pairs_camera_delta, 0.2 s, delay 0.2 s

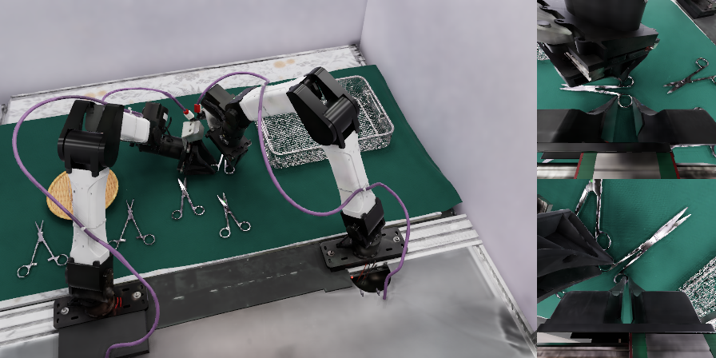R -102 -45 1298, -28 38 88, 72 -53 45, 5. L -152 -37 1291, 94 21 26, -1 79 -62, 30. Camera 1008, 0 -62 -78

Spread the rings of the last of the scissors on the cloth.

R: position x=+21 y=-8 z=+9 rotation rx=-2.2 ry=-5.4 rz=-15.4 grip=-5 | L: position x=-1 y=+3 z=+1 rotation rx=-0.4 ry=-3.6 rz=-1.8 grip=-30
